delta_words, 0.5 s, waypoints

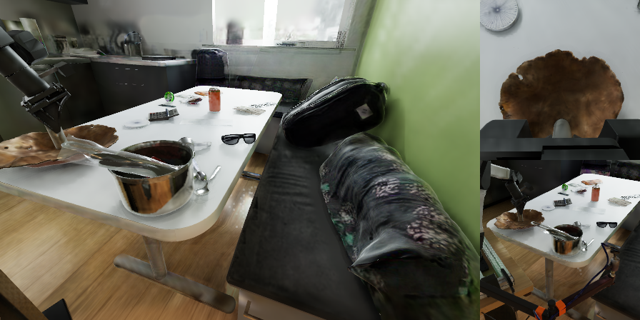R -531 219 537, 30 91 28, 71 -2 -70, 29. Camera 315, 2 50 87, 100 -4 0

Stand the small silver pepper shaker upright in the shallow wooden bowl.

R left 2 down 17 tipaway 0 close 11
